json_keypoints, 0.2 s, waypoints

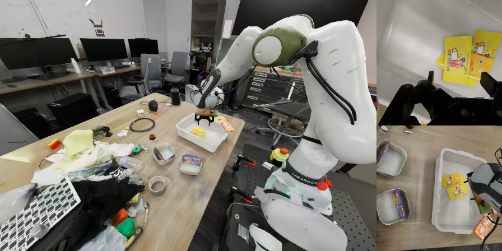R 532 -242 98, 0 -3 -100, 94 35 -1, 74. Camera 276 507 657, 37 -72 -59, -87 -48 3
{"arm": {"points": [532.5, -237.9, 218.2, 488.4, -258.2, 98.8, 576.4, -225.3, 97.7]}}

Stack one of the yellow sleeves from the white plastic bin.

{"arm": {"points": [543.1, -239.8, 209.9, 498.2, -255.7, 90.2, 586.8, -224.4, 89.7]}}
